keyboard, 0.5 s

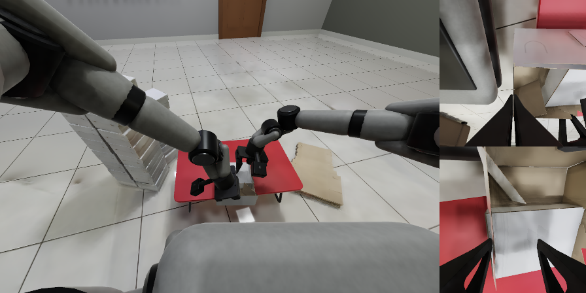R 98 483 343, -22 95 -21, -98 -21 3, 59. L 48 468 238, 35 94 -1, -1 1 100, 1. Base. Camera 542, 0 71 70, 100 0 0

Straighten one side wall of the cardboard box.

R> f5 s3 k1 z2 L> x1
